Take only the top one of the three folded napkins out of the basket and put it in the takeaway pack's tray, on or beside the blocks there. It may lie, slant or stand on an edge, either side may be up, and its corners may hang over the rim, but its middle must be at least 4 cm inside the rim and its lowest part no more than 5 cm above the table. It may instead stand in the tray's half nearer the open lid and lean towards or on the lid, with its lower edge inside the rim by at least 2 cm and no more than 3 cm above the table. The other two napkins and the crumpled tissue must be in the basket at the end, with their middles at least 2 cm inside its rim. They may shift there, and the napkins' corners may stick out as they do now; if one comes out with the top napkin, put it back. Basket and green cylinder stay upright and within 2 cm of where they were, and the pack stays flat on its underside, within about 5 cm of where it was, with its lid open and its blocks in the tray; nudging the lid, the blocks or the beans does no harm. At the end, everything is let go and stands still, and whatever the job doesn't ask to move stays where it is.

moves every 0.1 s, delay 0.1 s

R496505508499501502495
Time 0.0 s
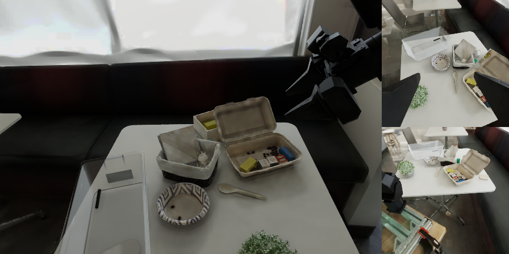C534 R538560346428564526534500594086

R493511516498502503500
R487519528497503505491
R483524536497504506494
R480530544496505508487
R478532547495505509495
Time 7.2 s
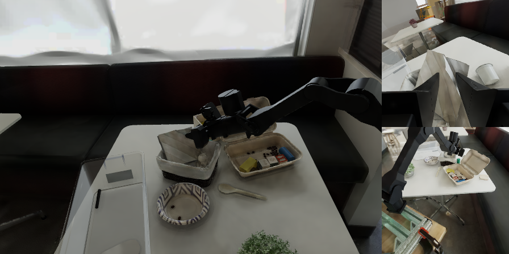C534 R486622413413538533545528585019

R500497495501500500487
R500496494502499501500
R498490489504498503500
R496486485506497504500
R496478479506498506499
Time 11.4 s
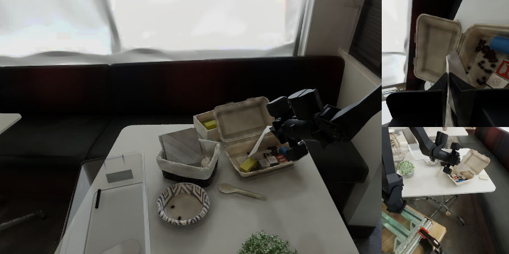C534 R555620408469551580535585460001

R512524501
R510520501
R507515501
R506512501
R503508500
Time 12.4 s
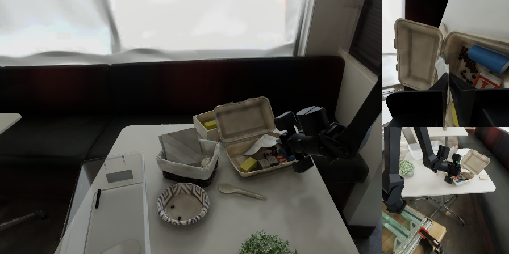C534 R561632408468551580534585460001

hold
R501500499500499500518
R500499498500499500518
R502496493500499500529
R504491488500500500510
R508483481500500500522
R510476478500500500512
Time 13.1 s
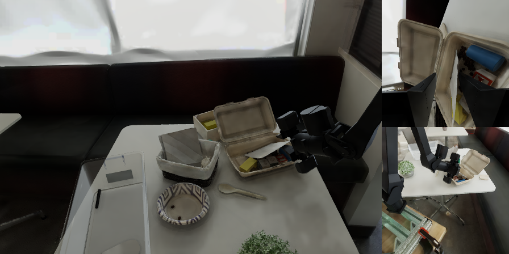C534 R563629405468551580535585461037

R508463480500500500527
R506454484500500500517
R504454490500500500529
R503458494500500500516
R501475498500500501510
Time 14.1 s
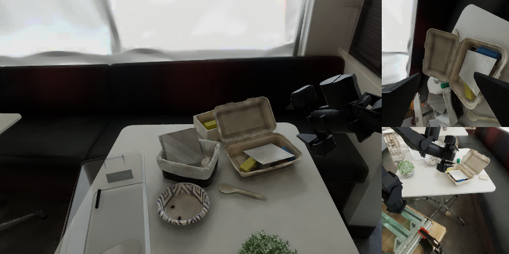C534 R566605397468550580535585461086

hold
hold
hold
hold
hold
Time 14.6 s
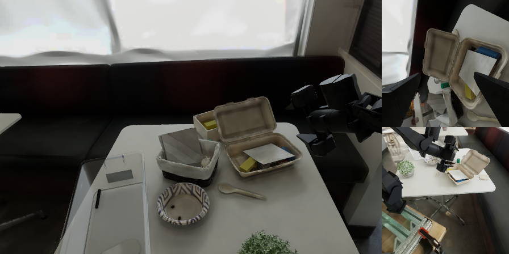C534 R566605397468550580535585461086

hold
hold
hold
hold
hold
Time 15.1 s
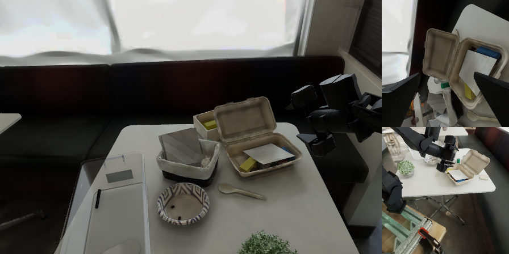C534 R566605397468550580535585461086

done
